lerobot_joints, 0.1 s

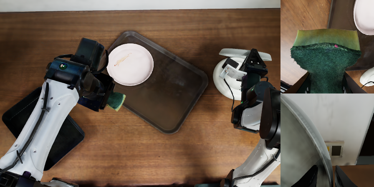R joints -17 116 31 87 -4 -89, 449 -368 157, 97 -22 5, -5 2 100, 21. L joints -19 87 79 -70 12 -82, 283 119 204, 12 -27 -96, 88 -42 23, 36. Camera 17 33 921, 36 -2 -93, -2 -100 1
{"right_j1.pos": -16.9, "right_j2.pos": 115.6, "right_j3.pos": 31.4, "right_j4.pos": 87.1, "right_j5.pos": -3.9, "right_j6.pos": -88.5, "right_grip.pos": 23, "left_j1.pos": -18.5, "left_j2.pos": 86.7, "left_j3.pos": 79.4, "left_j4.pos": -70.2, "left_j5.pos": 12.2, "left_j6.pos": -81.7, "left_grip.pos": 38}

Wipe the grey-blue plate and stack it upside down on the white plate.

{"right_j1.pos": -17.6, "right_j2.pos": 111.1, "right_j3.pos": 25.8, "right_j4.pos": 84.9, "right_j5.pos": -5.2, "right_j6.pos": -88.8, "right_grip.pos": 48, "left_j1.pos": -18.5, "left_j2.pos": 86.7, "left_j3.pos": 79.4, "left_j4.pos": -70.2, "left_j5.pos": 12.2, "left_j6.pos": -81.7, "left_grip.pos": 36}
